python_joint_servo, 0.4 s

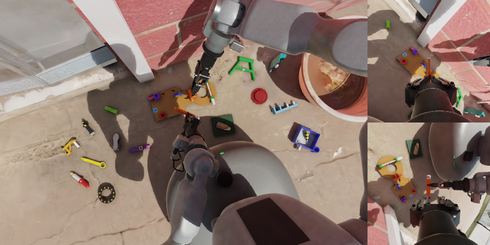R joints 36 79 -110 56 -86 32 65, 457 15 316, -45 49 -75, -75 25 61, 32. L joints 75 -80 -1 -114 -69 8 -60, 391 57 202, 61 -8 -79, 54 -68 49, 8. Camera 312 99 1142, 5 -2 -100, -32 -95 0
right.servo_j([0.621, 1.371, -1.923, 0.985, -1.494, 0.554, 1.135])
right.gripper.move(0.032)
left.servo_j([1.306, -1.398, -0.014, -1.986, -1.209, 0.144, -1.050])
left.gripper.move(0.008)

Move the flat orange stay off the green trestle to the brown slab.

right.servo_j([0.641, 1.356, -1.930, 1.006, -1.499, 0.557, 1.131])
left.servo_j([1.240, -1.449, -0.044, -1.897, -1.343, -0.013, -1.220])
left.gripper.move(0.000)
